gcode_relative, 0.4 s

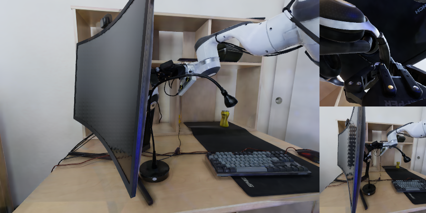R 663 345 394, -35 93 -9, -77 -23 60, 17. Camera 9 417 348, 97 -16 -16, -16 -99 0

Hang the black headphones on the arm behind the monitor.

G91 G1 X5.5 Y7.1 Z-39.3 A-7.9 B6.3 C-1.3 S0.0
